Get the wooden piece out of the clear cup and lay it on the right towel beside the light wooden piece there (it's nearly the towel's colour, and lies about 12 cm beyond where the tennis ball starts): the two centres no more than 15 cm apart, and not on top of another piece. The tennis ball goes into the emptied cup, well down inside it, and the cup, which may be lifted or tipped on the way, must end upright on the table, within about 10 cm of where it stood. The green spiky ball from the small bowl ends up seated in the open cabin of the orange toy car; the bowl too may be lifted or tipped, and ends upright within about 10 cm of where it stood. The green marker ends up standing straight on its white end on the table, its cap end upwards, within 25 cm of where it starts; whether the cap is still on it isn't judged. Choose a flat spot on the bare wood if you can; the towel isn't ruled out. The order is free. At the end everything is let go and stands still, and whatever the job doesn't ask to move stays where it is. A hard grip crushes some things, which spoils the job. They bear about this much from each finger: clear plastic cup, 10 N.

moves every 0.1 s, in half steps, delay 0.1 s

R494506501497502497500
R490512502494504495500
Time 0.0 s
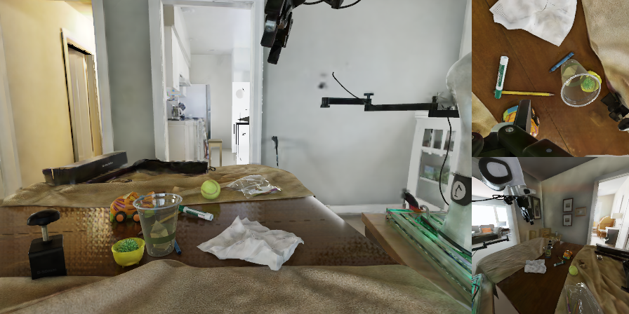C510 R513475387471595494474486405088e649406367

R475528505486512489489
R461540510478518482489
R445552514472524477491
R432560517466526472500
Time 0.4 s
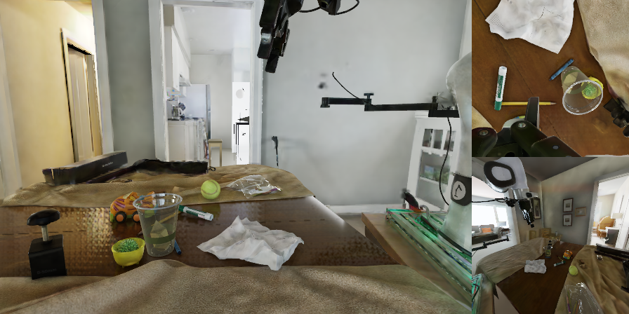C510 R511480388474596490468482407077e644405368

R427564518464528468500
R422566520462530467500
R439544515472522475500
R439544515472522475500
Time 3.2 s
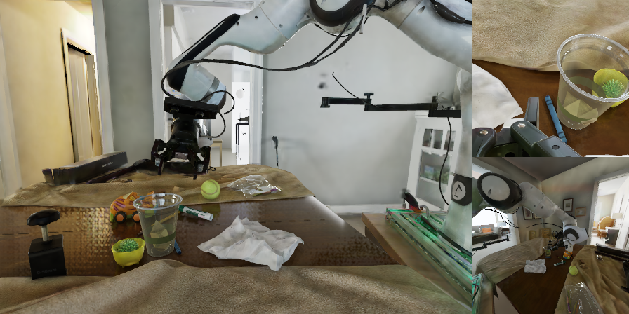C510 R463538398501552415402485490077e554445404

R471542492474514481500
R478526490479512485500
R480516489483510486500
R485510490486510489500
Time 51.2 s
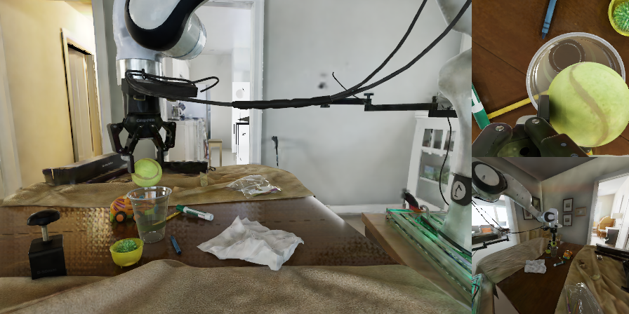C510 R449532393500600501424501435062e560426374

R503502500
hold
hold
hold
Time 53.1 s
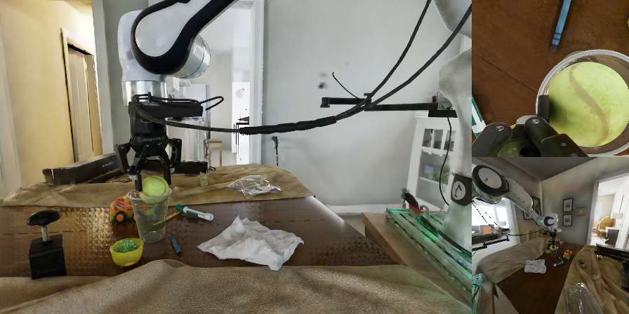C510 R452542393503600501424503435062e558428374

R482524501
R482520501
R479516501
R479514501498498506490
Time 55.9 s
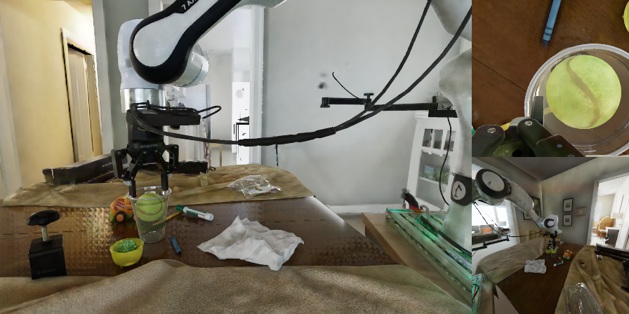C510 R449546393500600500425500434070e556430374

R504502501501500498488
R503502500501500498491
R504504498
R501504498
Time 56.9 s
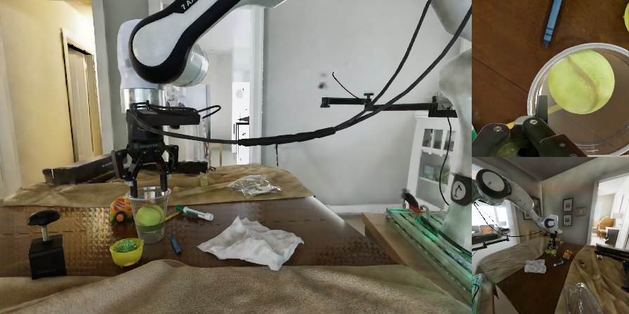C510 R449546393501600500425501434064e556430374

hold
R500494503
R500488503
R499478489502500501467
R499468476503500503467
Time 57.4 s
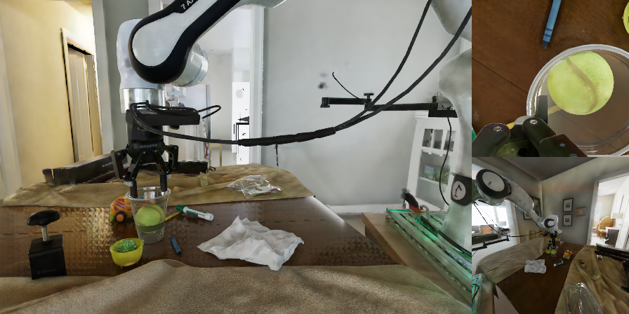C510 R449546393501600500425501434063e556430374

R496460451505500504469
R497456428508500506480
R499464438506500505490
R504480431508500506500
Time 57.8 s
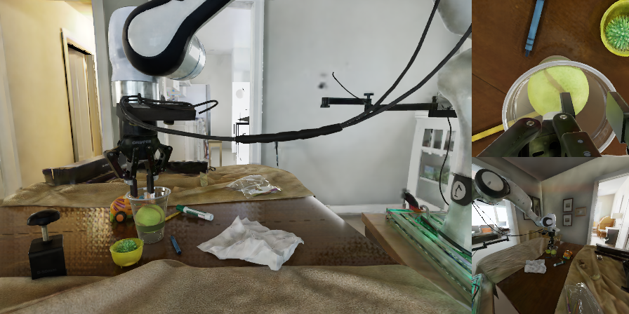C510 R447542385499600502424500435031e557429371

R506494435508500506500
R509500451508500506500
R506512461507500508500
R504520473507500508500
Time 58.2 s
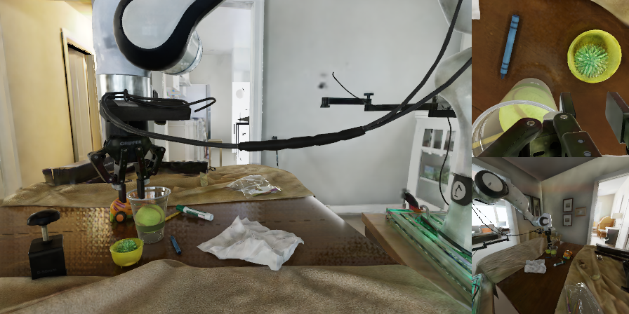C510 R447542374498600505424501434031e558428366

R504526483507500508500
R501520493505500507500
R498522499505500507500
R496522505503500505500
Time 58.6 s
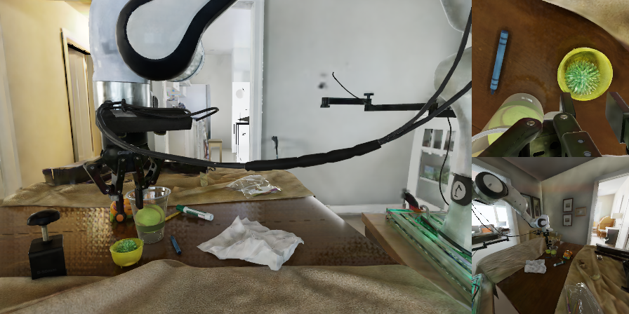C510 R448545369496600506424501435031e558428364

R498522506503500505500
R496522505503500505500
R496520505503500505500
R495520503503498505500
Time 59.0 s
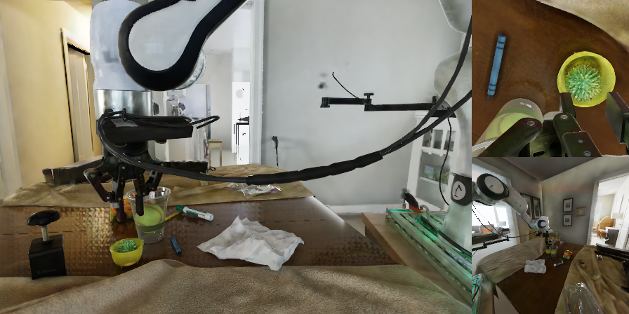C510 R448548369496600507424501435031e557429364

R495520503503498505500
R495514503503498505500
R496510505503500505500
R495504506503500505500
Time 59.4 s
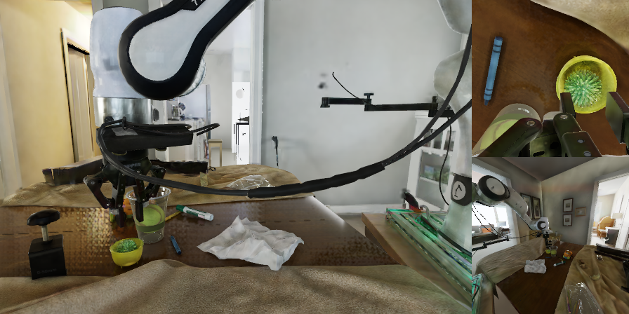C510 R448551368496600507424501435031e556430363

R497500507
R497500507
R497500507
R499500504
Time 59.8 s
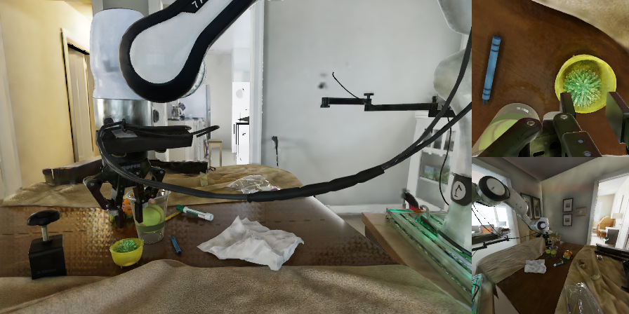C510 R447551369495600508424501435031e556431363

hold
hold
R502496501
R502496501
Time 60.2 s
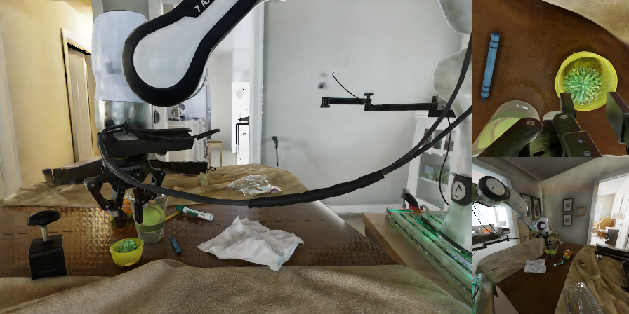C510 R447552369493599508424501435031e556430363

R502496501
R503496500
R503496500
R503496500
R503496500
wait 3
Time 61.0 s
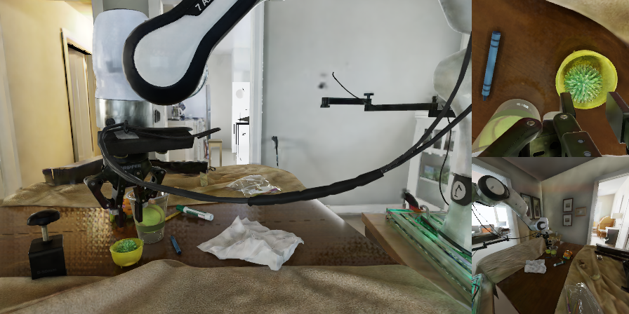C510 R447551369493599509424500435031e556430363

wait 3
R498506499498502499500
R496510499497506497500
R491522498492516494500
R487534500488524490500
R486534499488520490500
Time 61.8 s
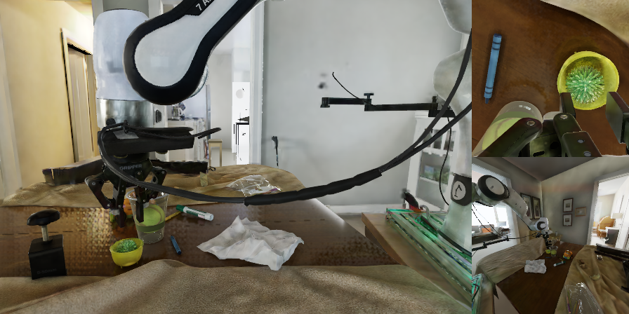C510 R448552369494600508422500438031e556430363

R478538498486518491500
R474538494488516493500
R475538490488516493500
R476532488489512494500
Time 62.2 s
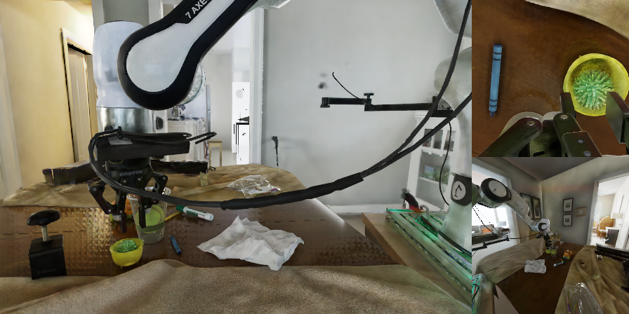C510 R448555371497600505417501444031e554433364

R477530487489510494500
R479530488491508495500
R480530489491506495500
R482528491493504497500
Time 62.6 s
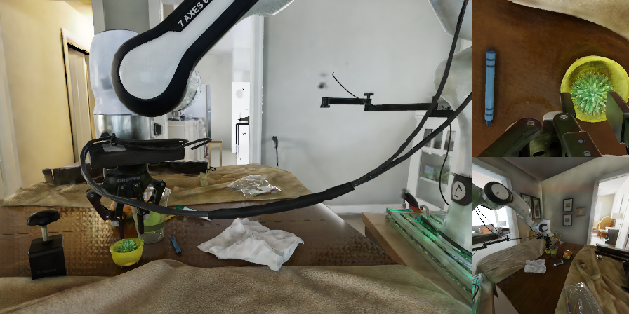C510 R447558370499600504415501447031e552435364

R483526489493504497500
R483522489493504497500
R483518489491504498500
R482516491491504498500
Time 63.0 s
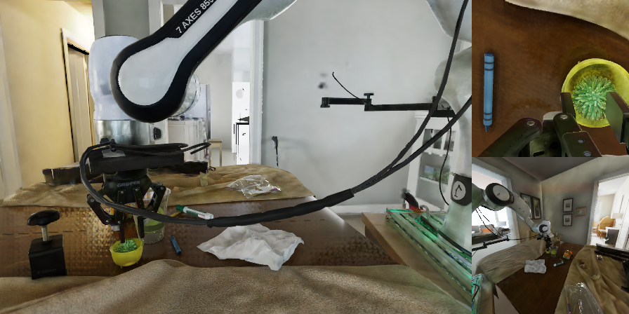C510 R447560371499600504415502447031e552436364

R482514491491504498500
R482514491491502498500
R482514491494502498500
R483512492494502498500
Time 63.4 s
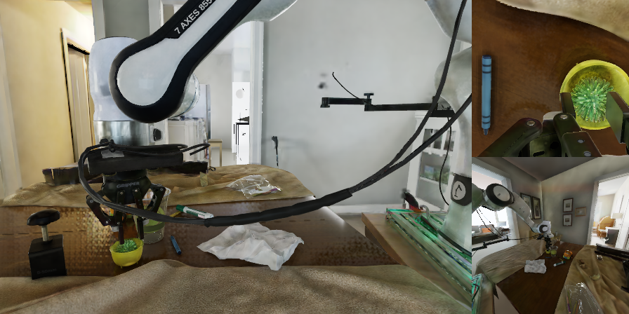C510 R447560370500600502414501448031e551437364

R487506494
R490500497
R494496498
R498496499
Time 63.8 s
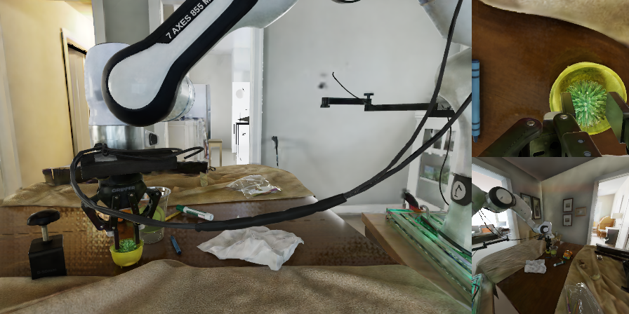C510 R445562369500600500414501450031e549440365

R503496500
R504498501
R504498501
R504498501
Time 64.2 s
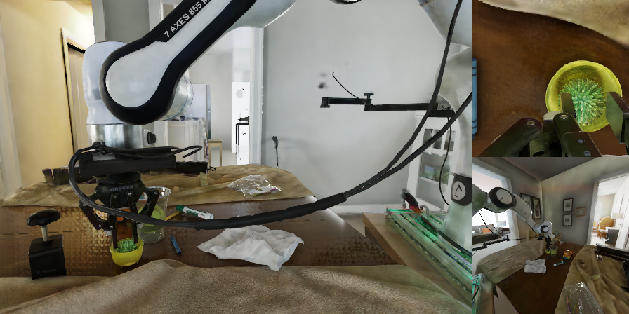C510 R444562369500600500414500449031e549440365

R504498501
R504498501
R504498501
R504498501
R504498501
R504498501
R504498501
R504498501
R504498501
R504498501
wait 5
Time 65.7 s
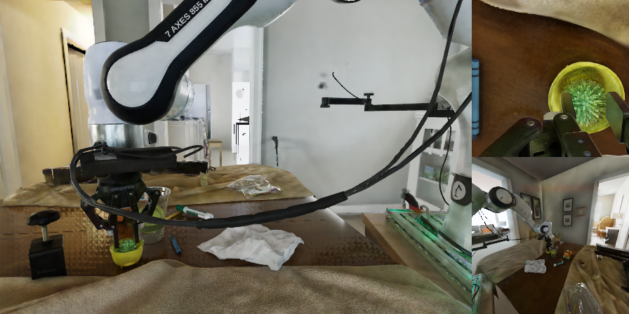C510 R445562369501600500414501449031e549439365

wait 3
R497506500
R497510500
R497520500
R497526500
R494526501
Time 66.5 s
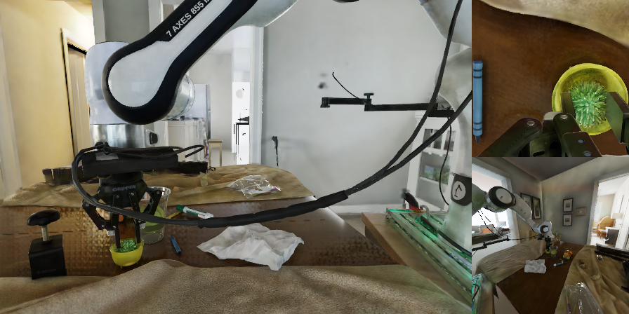C510 R446562369501600500414501449031e550439365

R490528500
R487532500
R486536499
R486538499
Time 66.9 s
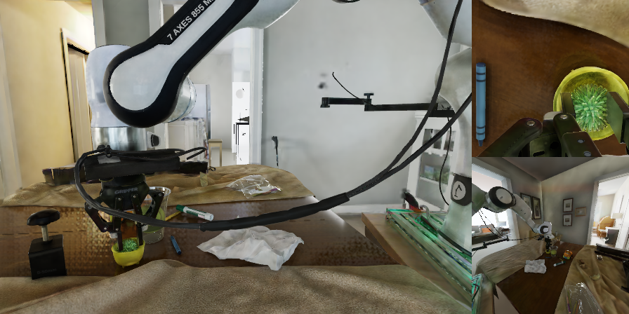C510 R447563369502600500414502449031e549439365

R486538499
R486534499
R486534499
R486534499500500503495
R486534499500500503495
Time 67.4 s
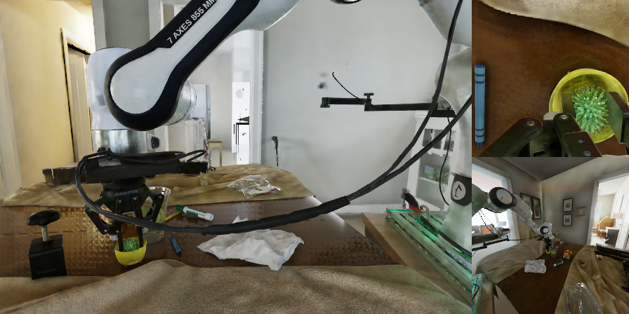C510 R447564369502600500414502449031e549440365

R486534499
R488530498
R488528498
R488528498
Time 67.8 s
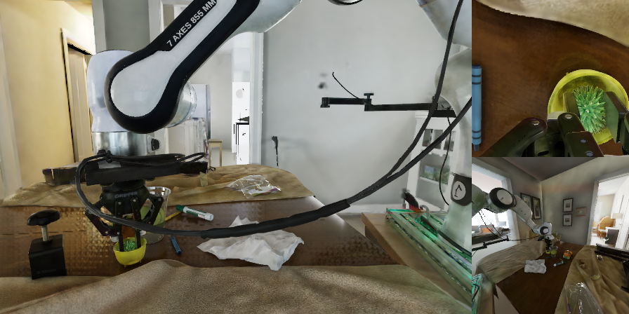C510 R446565369501600500414501449026e549440365

R488526498
R488526498
R490526500
R490526500
R490526500
R490526500
R490526500
R490526500
R490526500
R490526500
R490526500
R490526500
R490526500502498501489
R490526500502498501489
R490526500502500501491
R490526500502500501492
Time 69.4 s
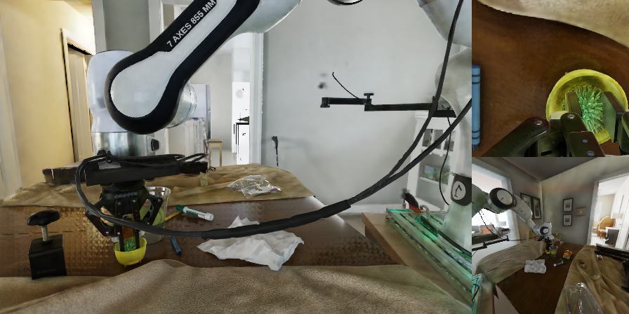C510 R446565369501600500414501449023e549440365

R490526500502500501492
R490526500502500501492
R490526500
R490526500
R490526500
R490526500
R490526500
R490526500
R490526500
R490526500
R490526500
R490526500
R490526500
R490526500
R490526500502500501514
R490526500
R490526500
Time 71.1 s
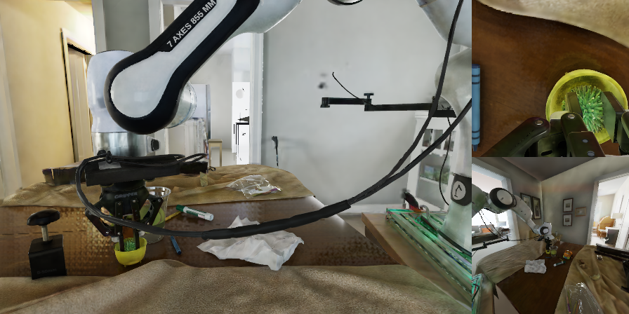C510 R446565369501600500414501449023e549440365

R490526500502500501496
R490524500
R490524500
R490524500
